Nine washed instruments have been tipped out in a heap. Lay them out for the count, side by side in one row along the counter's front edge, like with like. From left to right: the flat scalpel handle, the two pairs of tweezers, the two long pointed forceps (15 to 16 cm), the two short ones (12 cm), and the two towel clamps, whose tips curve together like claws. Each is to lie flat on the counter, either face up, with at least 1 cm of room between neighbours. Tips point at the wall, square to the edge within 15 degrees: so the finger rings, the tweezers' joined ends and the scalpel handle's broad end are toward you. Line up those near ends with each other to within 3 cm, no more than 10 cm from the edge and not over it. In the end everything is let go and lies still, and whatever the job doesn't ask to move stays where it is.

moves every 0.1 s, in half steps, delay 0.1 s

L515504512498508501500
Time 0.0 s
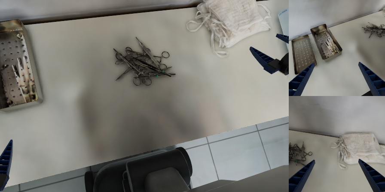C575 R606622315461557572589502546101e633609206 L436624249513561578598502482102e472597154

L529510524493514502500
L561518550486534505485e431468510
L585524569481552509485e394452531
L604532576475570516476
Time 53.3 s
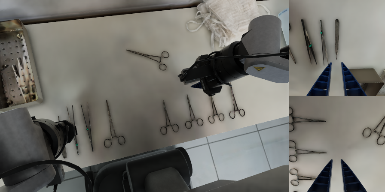C575 R567665294485599495464500593018e636584274 L462660254497599513403500476021e428547212

R450496538509398490500
R449496534510398492500
R449496534512400493500e426464542
R449498534514400495505e432460536
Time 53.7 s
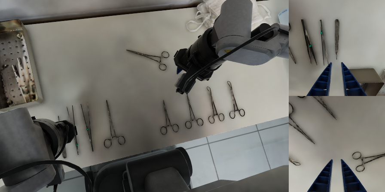C575 R556665302497600495406499533018e619579285 L462660254497599513403500476021e428547212

R452496539515396498505
R451496536513398499500
R447498535512400501500
R442498538513400506500
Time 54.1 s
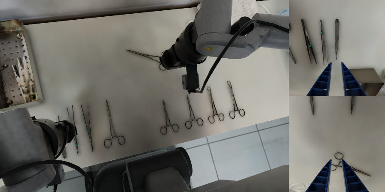C575 R548665309498600503406499466023e609575289 L462660254497599513403500476021e428547212

R442498538511400507500
R441498540508406508500
R439498541508412510500
R451498534504436507500
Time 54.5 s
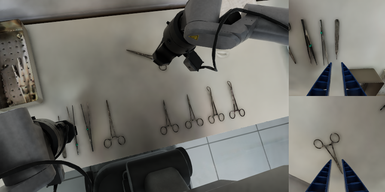C575 R536665317489599505454500411023e602573290 L462660254497599513403500476021e428547212

R462498525503460505500
R478498513501482502500
R493498504
R498496501
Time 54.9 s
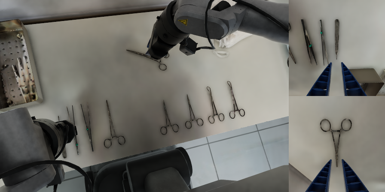C575 R530665321485599504478500402023e596573290 L462660254497599513403500476021e428547212

R498496499
hold
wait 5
R498516501
R498532501
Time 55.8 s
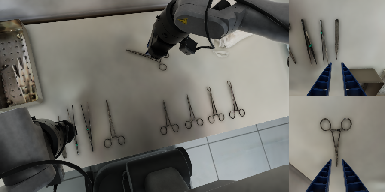C575 R529665321485599504478500402023e595574289 L462660254497599513403500476021e428547212

R499550498
R500556500
R501546498
R501532498
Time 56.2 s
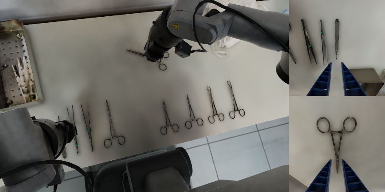C575 R528674321485599504478500402023e592578287 L462660254497599513403500476021e428547212

R501518498500500500477
R501508498500500500477
R502504501500500500489
R502504501500500500494
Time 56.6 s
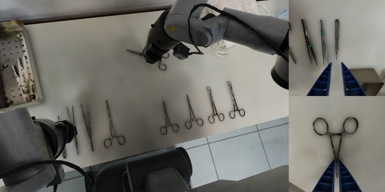C575 R528676321485599504478500402007e590579286 L462660254497599513403500476021e428547212

R502504499500500500494
R502504499500500500494
R502494499
R502484499
R502466501
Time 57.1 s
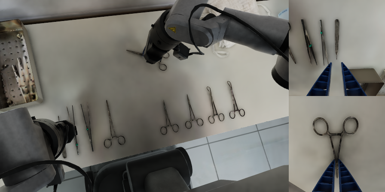C575 R528676321485599503478500402007e591579287 L462660254497599513403500476021e428547212

R498452506
R498452508
R497460505
R497476503
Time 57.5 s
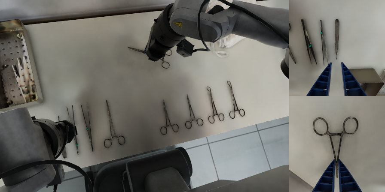C575 R529669321485599503478500402007e594575289 L462660254497599513403500476021e428547212

R497488503
R499494502
R499496502
hold
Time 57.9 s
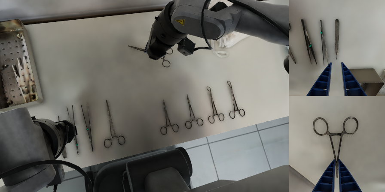C575 R528667321485599503478500402007e594574289 L462660254497599513403500476021e428547212

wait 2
R498498485500506500494
R498498470500512500494
R497498435500530500494
R498500408501548498494
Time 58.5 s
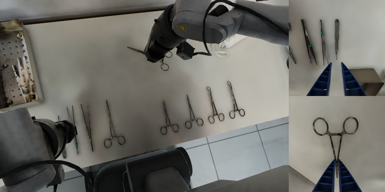C575 R528665317485599505468500405007e596574289 L462660254497599513403500476021e428547212

R493500380498562499494
R491498371498574499494
R492498363500582500494
R486500351499588502494e455546473
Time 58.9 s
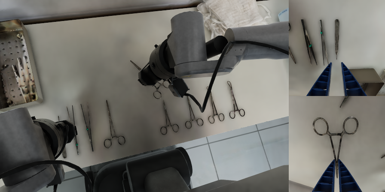C575 R527665298490599511429501429007e597577288 L462660254497599513403500476021e428547212

R486516351499582502494e443552466
R485532355499578502494e433556457
R489548394500548500494e445542464
R495556441498518499494
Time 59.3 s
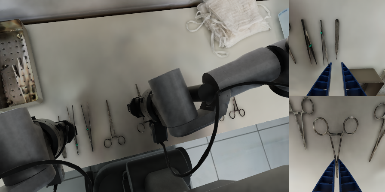C575 R525668274496599516404500474007e589584283 L462660254497599513403500476021e428547212

R500544484
R502530494
R499514496500500500514e486484507
R501506496500500500513e487480509
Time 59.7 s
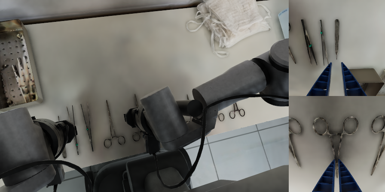C575 R524676269497599515402500479008e586588280 L462660254497599513403500476021e428547212

R499498504502498501510
hold
hold
hold
